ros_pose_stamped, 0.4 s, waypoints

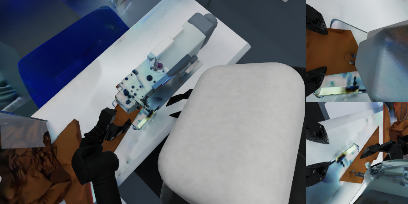R 206 -97 57, 39 72 -57, 88 -47 0, 39. L 351 69 7, 14 -62 -77, -98 -21 0, 71. Camera 161 56 872, 15 -15 -98, -71 -70 0
right_pose: {position: {x: 0.2057, y: -0.0974, z: 0.0566}, orientation: {x: -0.760, y: -0.457, z: -0.397, w: 0.238}}
right_gripper: {position: 0.0395}
left_pose: {position: {x: 0.3508, y: 0.0693, z: 0.0072}, orientation: {x: 0.731, y: -0.593, z: 0.264, w: 0.212}}
left_gripper: {position: 0.0706}

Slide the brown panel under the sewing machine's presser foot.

right_pose: {position: {x: 0.2057, y: -0.0975, z: 0.0566}, orientation: {x: -0.760, y: -0.457, z: -0.397, w: 0.238}}
right_gripper: {position: 0.0408}
left_pose: {position: {x: 0.3471, y: 0.0812, z: 0.0526}, orientation: {x: 0.732, y: -0.592, z: 0.263, w: 0.211}}
left_gripper: {position: 0.0702}
